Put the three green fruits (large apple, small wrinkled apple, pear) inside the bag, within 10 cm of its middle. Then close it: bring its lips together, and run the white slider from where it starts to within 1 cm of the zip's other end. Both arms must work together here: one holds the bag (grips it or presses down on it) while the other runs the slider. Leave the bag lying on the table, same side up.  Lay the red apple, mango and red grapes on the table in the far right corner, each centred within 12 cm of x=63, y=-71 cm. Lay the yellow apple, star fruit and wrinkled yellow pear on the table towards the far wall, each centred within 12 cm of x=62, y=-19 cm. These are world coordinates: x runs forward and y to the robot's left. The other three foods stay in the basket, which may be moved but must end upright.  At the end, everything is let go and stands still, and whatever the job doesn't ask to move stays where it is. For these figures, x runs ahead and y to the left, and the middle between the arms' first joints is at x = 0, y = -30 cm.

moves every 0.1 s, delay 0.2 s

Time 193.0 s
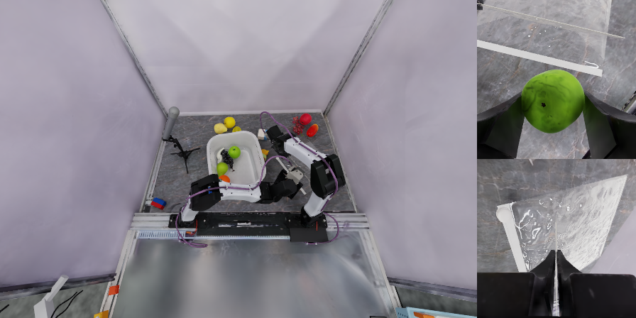C560 R564712381533585541576450541001 L561709337564548560569499427063

L517481519506502493490
L517481519506502493490
L517480520505501493490
L517480521505501493490
L516479518505501493490
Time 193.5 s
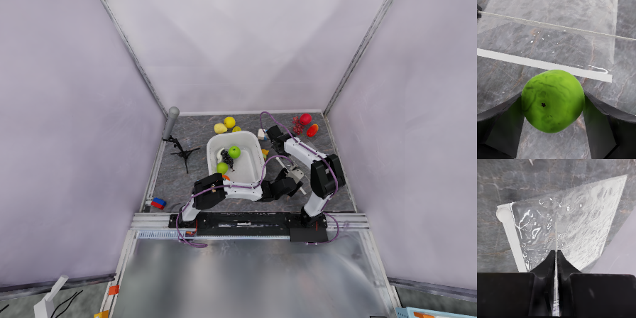C560 R564712381533585541576450541001 L563712341565547560567502426063

L514479515504501493490
L512479513504501493490
L512478512503500493490
L511479512503500493490
L510480512503500494490
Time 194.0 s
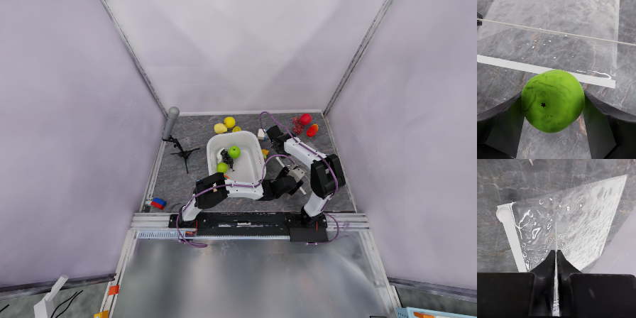C560 R564712381533585541576450541001 L564712343566545560566503425063

L509481511503500494490
L506487507502500496490
L503494503
hold
L500502498
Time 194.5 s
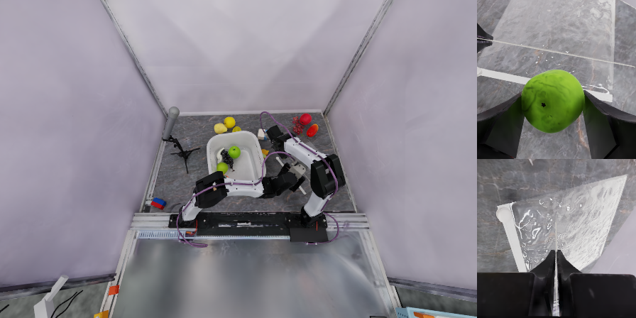C560 R564712381533585541576450541001 L567706346568540561567502425063

L500502498
L500502499
hold
hold
hold
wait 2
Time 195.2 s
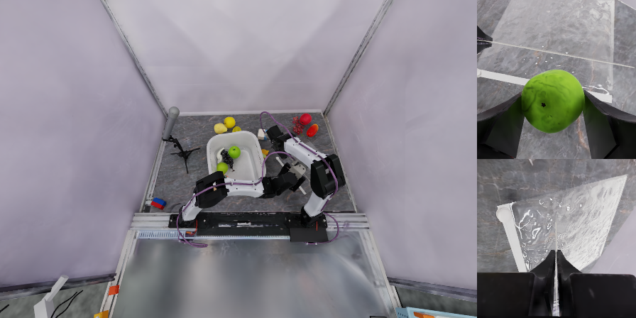C560 R564712381533585541576450541001 L567707346568540561566502425063

L506511507500495500490
R500501500 L512521514500491500490
L516531520500488501490
L514537522499486501490
L510533519499489500490
L509526517499491499490
L506520515500494499490
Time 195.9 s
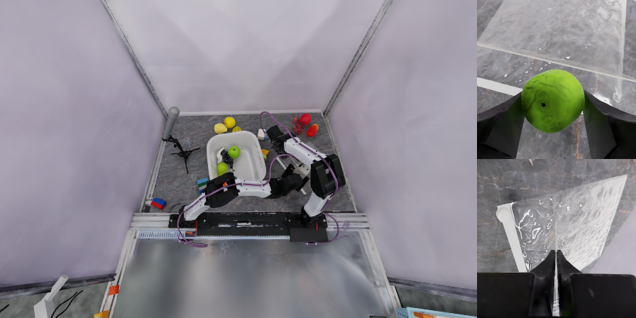C560 R564712381533585541576450541001 L574716350564540566571503429063

L507516515500495498490
R502498499500501497500 L505507514501495496490
R504495498501502495500 L504499513503495495490
R503491497502502493500 L503493511504496494490
R501487496503502490500 L502491511505496493490
